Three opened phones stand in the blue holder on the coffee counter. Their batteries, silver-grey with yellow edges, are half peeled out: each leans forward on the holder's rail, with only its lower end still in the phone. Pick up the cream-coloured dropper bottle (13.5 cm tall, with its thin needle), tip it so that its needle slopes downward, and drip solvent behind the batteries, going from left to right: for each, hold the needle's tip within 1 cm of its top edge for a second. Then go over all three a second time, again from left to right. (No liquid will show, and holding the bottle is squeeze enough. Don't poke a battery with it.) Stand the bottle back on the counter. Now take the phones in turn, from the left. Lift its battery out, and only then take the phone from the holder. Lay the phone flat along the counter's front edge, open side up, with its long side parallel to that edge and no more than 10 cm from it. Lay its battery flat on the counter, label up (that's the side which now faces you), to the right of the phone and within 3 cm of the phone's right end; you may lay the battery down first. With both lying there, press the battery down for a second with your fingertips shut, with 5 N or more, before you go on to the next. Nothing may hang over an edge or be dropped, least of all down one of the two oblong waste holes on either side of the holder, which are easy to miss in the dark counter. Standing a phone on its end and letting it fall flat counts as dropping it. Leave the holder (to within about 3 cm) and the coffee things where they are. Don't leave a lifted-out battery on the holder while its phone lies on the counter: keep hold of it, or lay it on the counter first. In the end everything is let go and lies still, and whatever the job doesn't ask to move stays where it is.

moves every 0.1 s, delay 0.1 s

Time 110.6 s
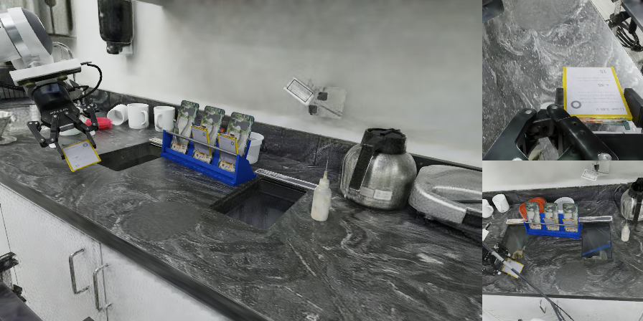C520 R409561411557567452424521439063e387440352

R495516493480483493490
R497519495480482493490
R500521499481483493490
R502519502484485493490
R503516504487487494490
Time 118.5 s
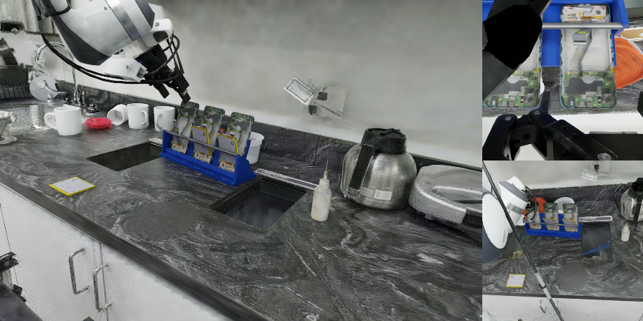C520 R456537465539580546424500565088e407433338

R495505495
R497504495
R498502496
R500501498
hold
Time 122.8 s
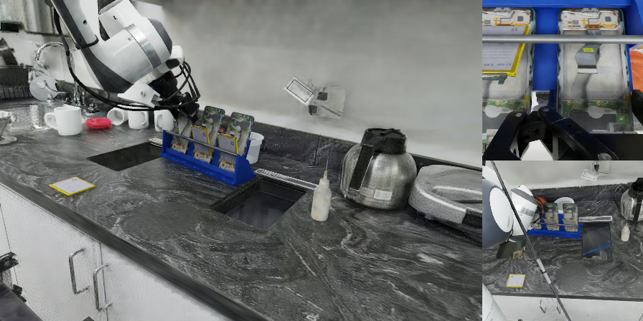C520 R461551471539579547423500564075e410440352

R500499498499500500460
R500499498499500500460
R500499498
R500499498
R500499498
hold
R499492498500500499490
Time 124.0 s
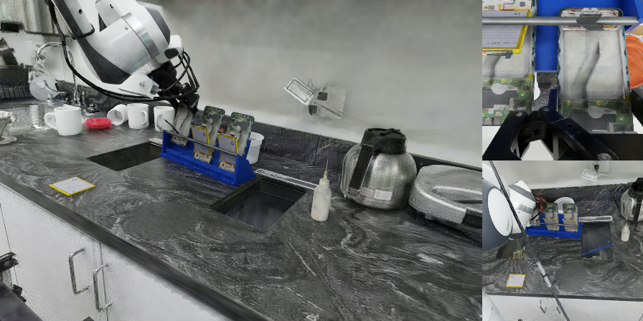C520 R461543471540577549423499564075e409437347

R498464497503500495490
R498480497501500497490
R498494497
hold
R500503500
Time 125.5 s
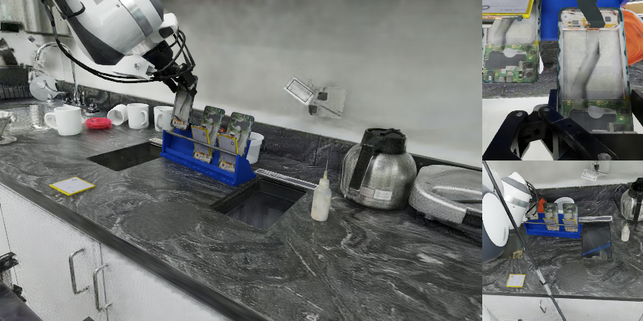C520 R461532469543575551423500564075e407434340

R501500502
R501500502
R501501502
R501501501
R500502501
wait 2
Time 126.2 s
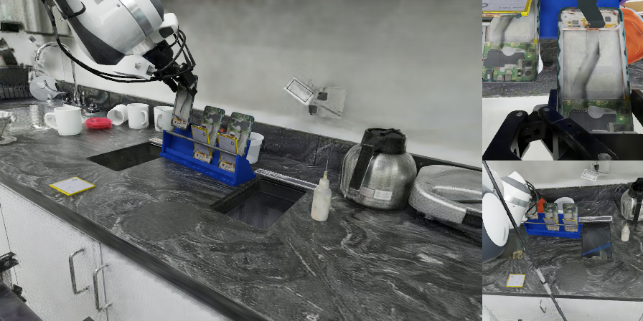C520 R461532470543574551423500564075e407434340

hold
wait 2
R490497489496496499490
R480495477493493498490
R471492466489490498490
R473491466491491499490
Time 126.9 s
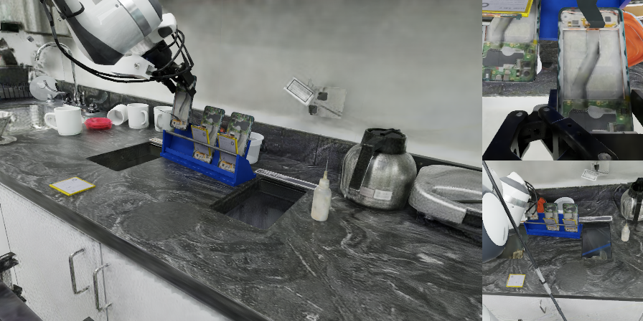C520 R459532469543575550421504561075e407433340

R468495462488489500490
R463502461485486499490
R467505466486487499490
R462509468484485499490
R460513469482484499490
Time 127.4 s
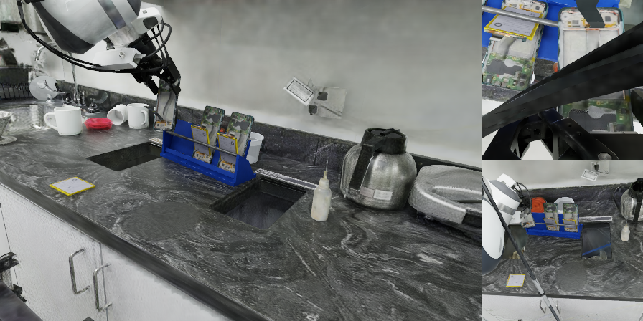C520 R449532461538581544414514549075e404430332

R469510475486487500490
R466511475485486499490
R464513474483484499490
R471510477486487500490
R467511476485485500490
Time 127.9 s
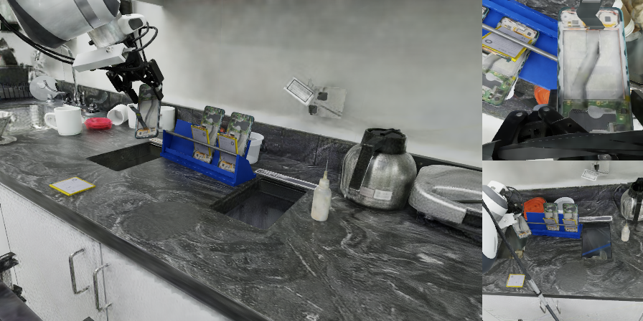C520 R437538456535588534408524531075e402430331

R464512475484483499490
R471509478487487500490
R467511477485486500490
R464513475483484500490
R471510479486487501490
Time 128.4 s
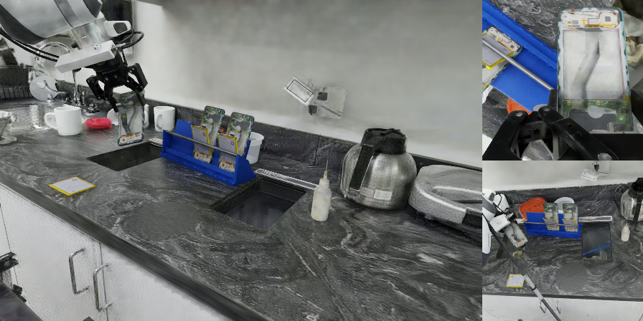C520 R426543450533592523405531510075e400430331

R468512481485486500490
R465514480483484500490
R472512485486487501490
R468514486485486501490
R465516485483484500490
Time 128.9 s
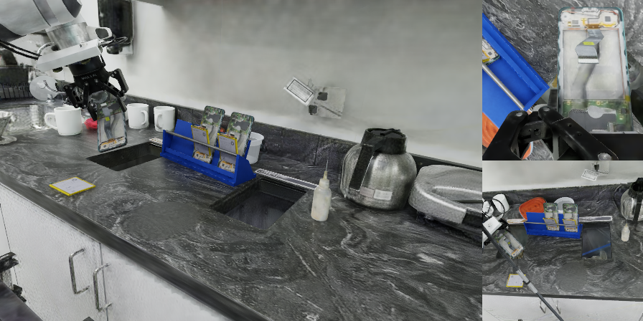C520 R415547444532594512406534489075e397430332

R472513488486487501490
R467515488485486501490
R465517486482484501490
R472514488485487501490
R467515488484486501490
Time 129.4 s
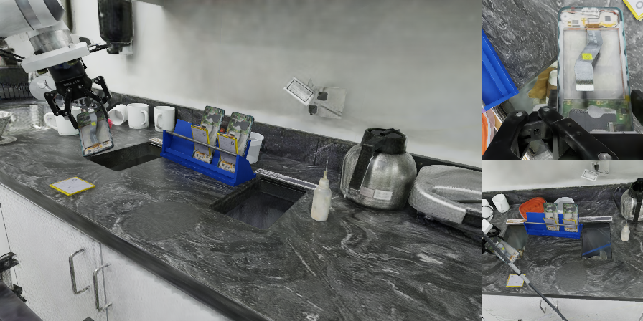C520 R405552440534594501411533468075e395431336

R464517486482485501490
R470514488485488502490
R466516487484487501490
R464517486482485501490
R471513488485488502490
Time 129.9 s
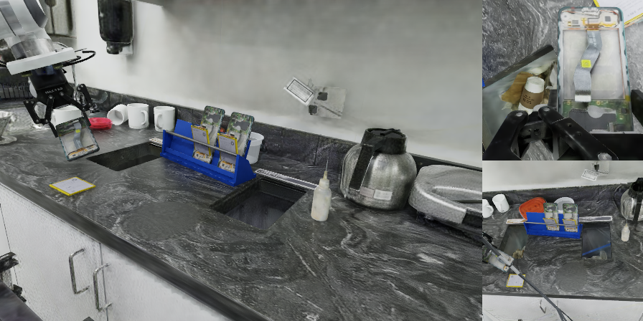C520 R394557435538592490419528449075e392434342

R466515487483487502490
R463517485481485501490
R470514488484488502490
R467520488483487502490
R469523487481486502490
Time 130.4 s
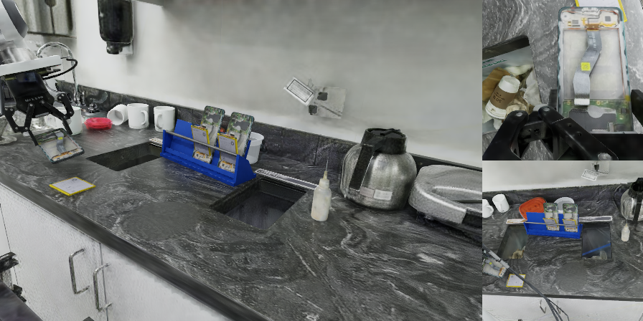C520 R384562431544588481430520432075e387438349

R475519489484488502490
R477522491484489502490
R481522492485490502490
R484521493486490502490
R486520494487491502490
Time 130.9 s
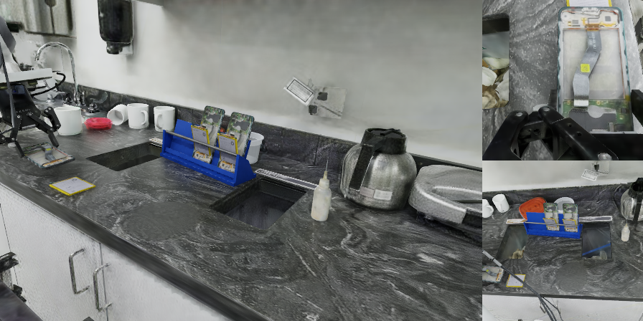C520 R377570428548583473440509420075e384444356

R488514495490493502490
R492512497493495502490
R494510498495497502490
R496509498496497502490
R497508498496498502490
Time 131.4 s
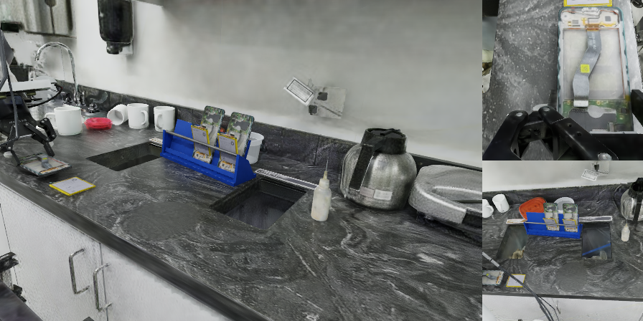C520 R374575428550581469444503417075e381448361

R497509498497498502490
R497510498497498502490
R498508498498498502490
R498506499498498502490
R497504499498498502490
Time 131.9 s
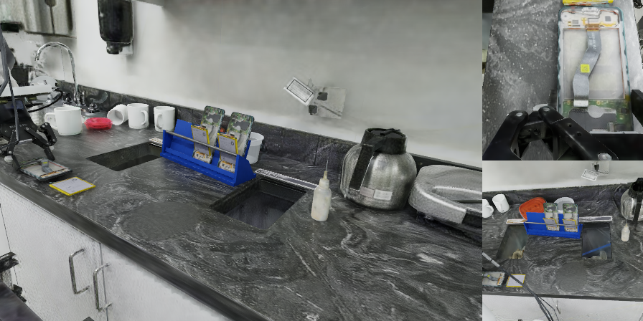C520 R374578427550580468445502417075e381449363

R497502500499498502490
R497502499499498502490
R497502499498498502490
R497502499498498502490
R497502499
R498501499
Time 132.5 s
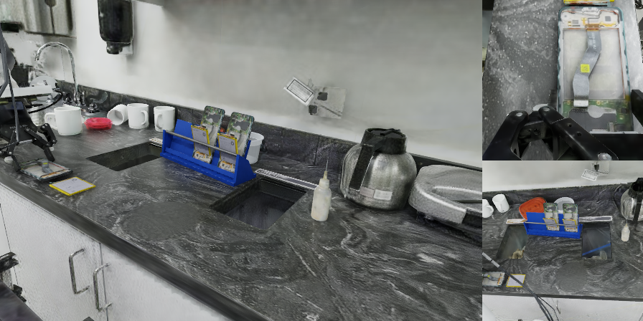C520 R374579427550580468446501416075e381450363

R498501499
hold
R499500500500501501514
R499500500500501501513
R499500499500501501513
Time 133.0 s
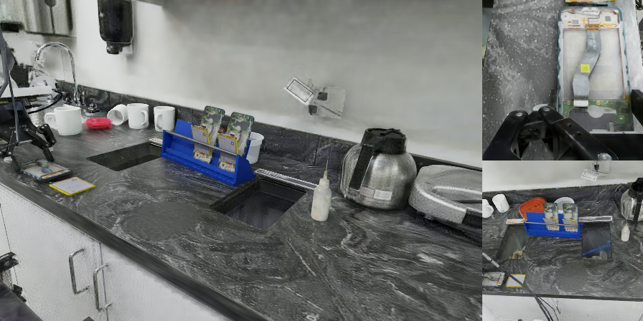C520 R373579427550580468447500415077e381450363

R499500499500501501508
R499499498
R499498498
R500475499
R500452499
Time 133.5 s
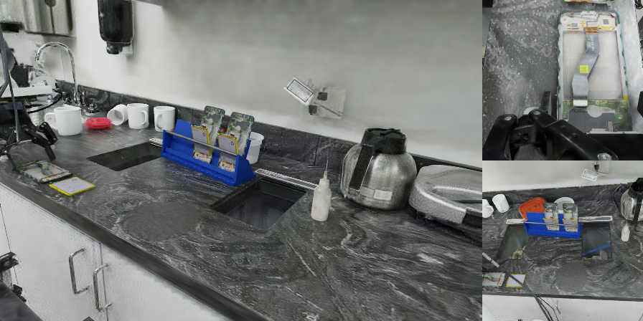C520 R373578427550581468446500416088e381450363

R501453498
R502463495
R502479493
R503491491
R504496490
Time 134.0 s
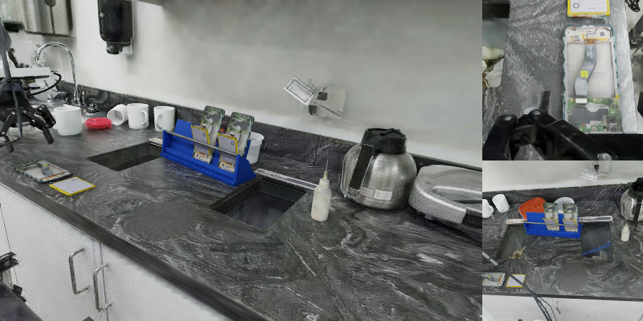C520 R372568429549582469446500416088e382446359

R504496490
R503496492
R502496494
R501496497
R501496498
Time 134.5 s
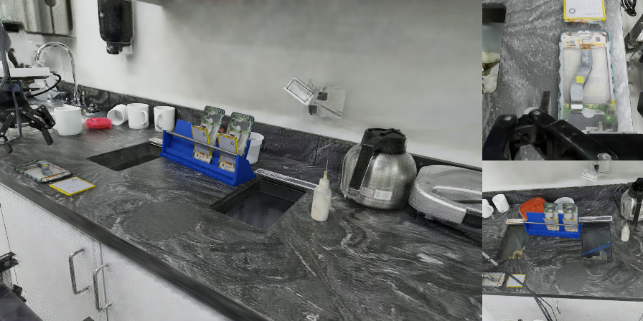C520 R373567427549581468446499416088e382446359

R501497499
hold
hold
hold
R499502501
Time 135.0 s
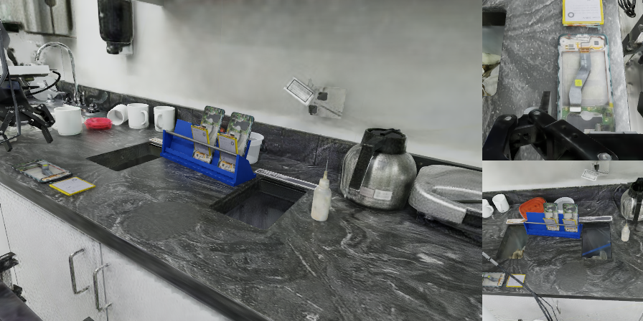C520 R373566427549581468446499416088e383444357

R499502501
R499501501
R499501501
R499501501
R499501501
R512502494503500505460
R525502486506500509460
R532501482508500512460
R539497476509500513460
R540494472511499514460
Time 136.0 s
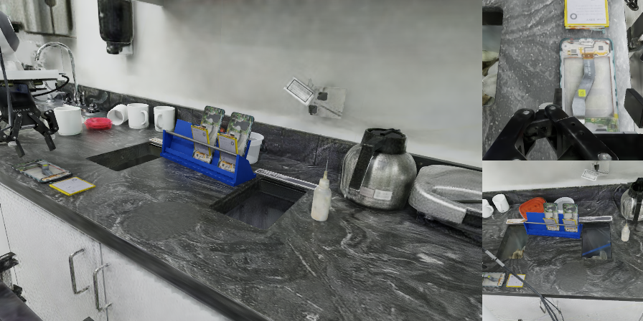C520 R379568425543586471446498416062e386441353

R536493472510499513460
R537494470511499514460
R537494470511499515462
R535495472511499514471
R537495472511499514481
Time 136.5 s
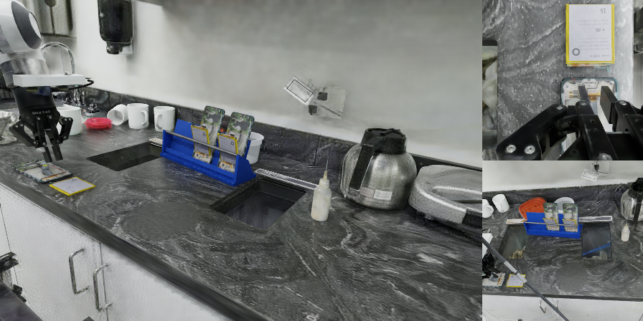C520 R393568416526594480446498416014e394432337

R537495472512499514490
R532495476511499513500
R523505482511499513500
R512513489511499512500
R506519494510499511500
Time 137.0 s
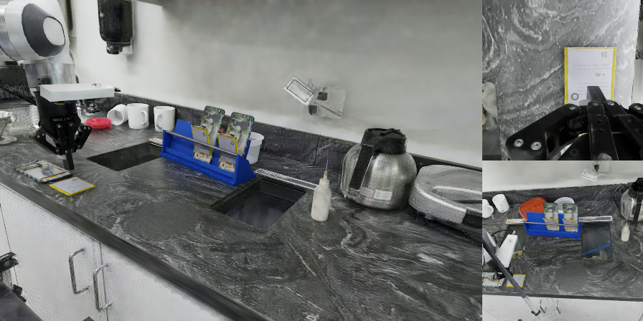C520 R405570407509599491445498416000e397428323

R504518496508499509500
R503515500505499505500
R502514503503499502500
R500512505
R500511506
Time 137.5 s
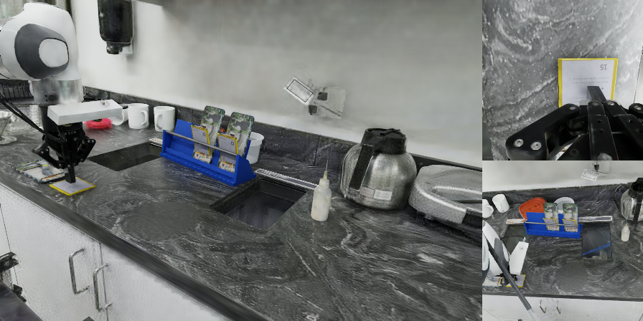C520 R406576404500600498446499416000e399428323

R500510505
R500509504
R500510502
R500511500
R500512499
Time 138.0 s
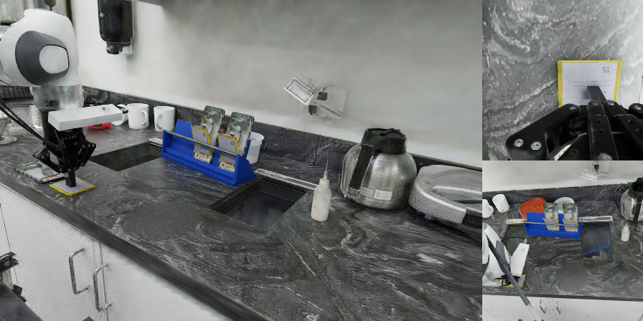C520 R406578404500600499446499416000e399428325

R500512499
R500512498
R500512498
R500512498
R500512498
R500512498
R500512498
R500512498
R500512498
R500512498
R500512498
R500512498
R500512498
R500512498
R500512498
R500512498
R500512498
R500512498
R500512498
R500512498
R500512498
R500512498
R500512498
R500512498
R500512498
R502489501501501501540
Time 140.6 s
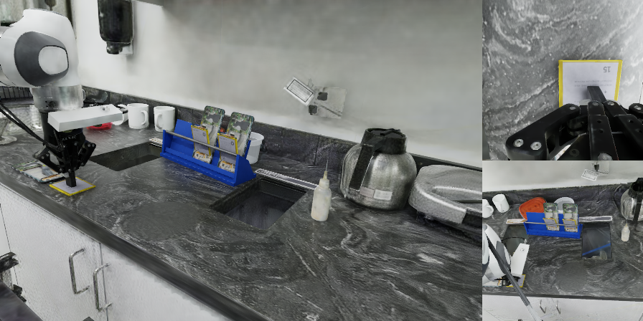C520 R406578405500600500446500416000e399428325

R504467503502503501540
R512459511504511501540
R519455519507517501540
R525459524508523501540
R527466526508526502540
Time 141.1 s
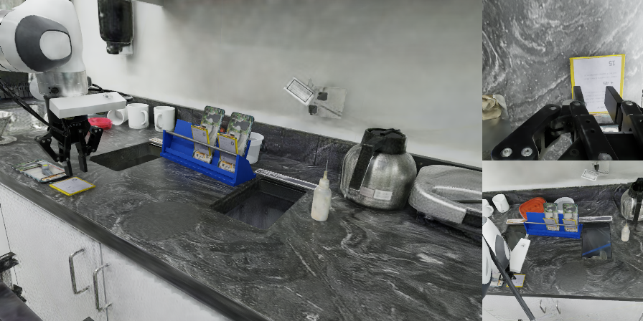C520 R410569408500600505437503422033e399427319

R527472526508527502540
R527474528508527502540
R527476529509527502532
R528476530510527502523
R530478530510527501514
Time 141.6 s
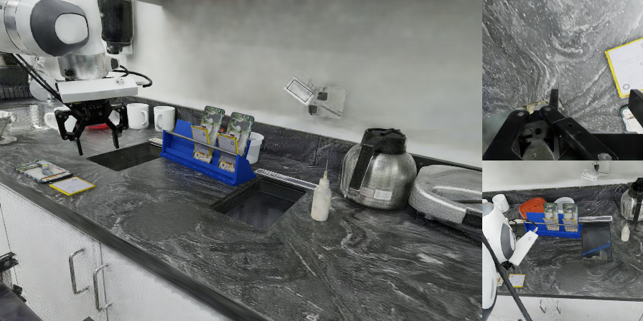C520 R420560416501599515416509447078e399426315

R532479529510528501505
R534481528510528501500
R535483527509527501500
R537486527509526501500
R539489527509526500500
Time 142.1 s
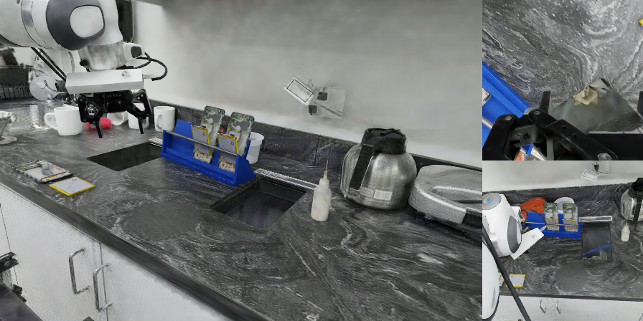C520 R432553424505596526403511480088e400427315

R542492527509526500500
R543494526508526500500
R543494526508526500500
R543494526508526500500
R542494527509526501500
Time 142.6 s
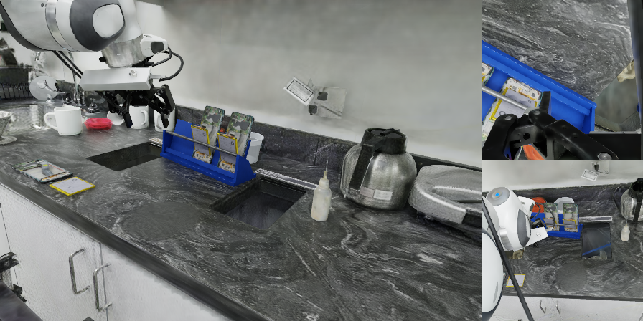C520 R446549430514593533402509515088e402427319

R542495527509526501500
R540496526508525501500
R536497524507522500500
R531497522506518500500
R522499518505512500500
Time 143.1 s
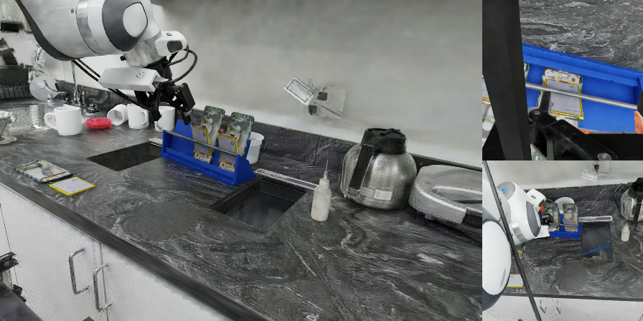C520 R460546435524590537411505545088e405428324

R519500516504510500500
R517500514503509499500
R516500513503508499500
R516500513503508499500
R515500513503507499500
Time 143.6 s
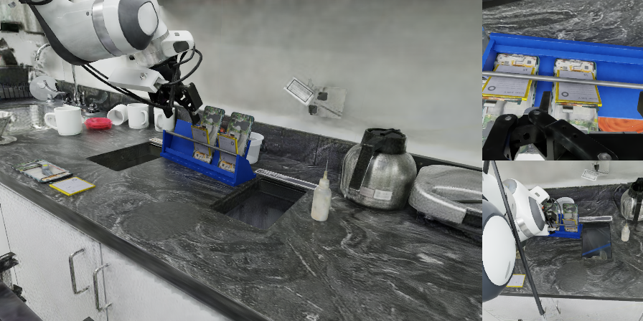C520 R465545438528589537418502557088e407429326

R515500512503507499500
R515501512502506499500
R513501511502505499500
R510502511501503499500
R507502509
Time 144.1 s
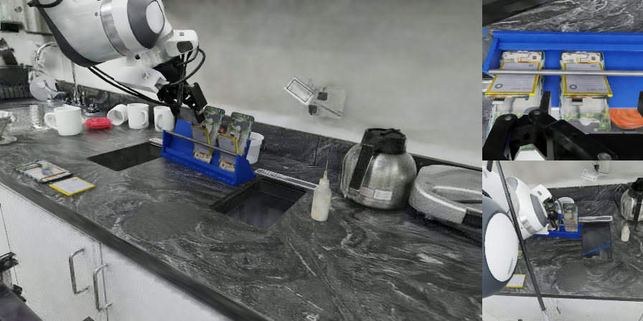C520 R468544440530588538422500563088e408429328

R506502508
R505502508
R505502507
R504503506
R503503505
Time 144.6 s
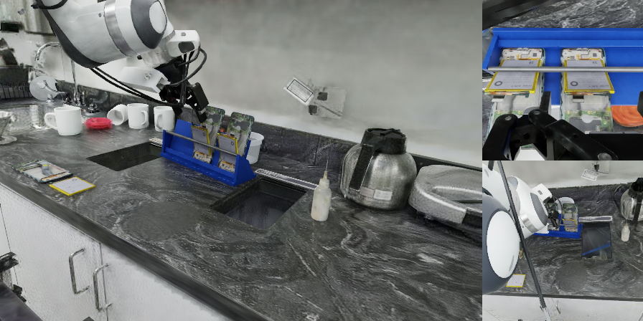C520 R470545441531587538423500564088e409430329

R501502503
R499500502
R498499501
R498498500
hold
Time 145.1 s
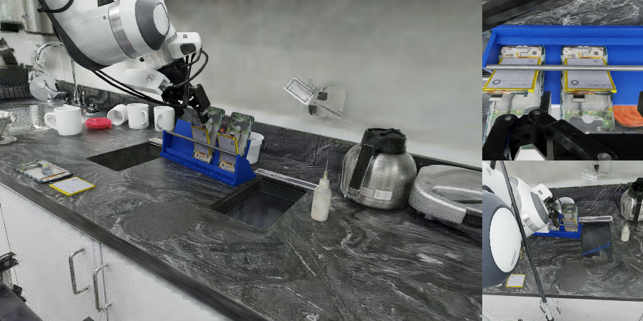C520 R470545442531587537423500564088e410430331

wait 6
R502509503
R505516506
R507523509
R507521509
R507520511
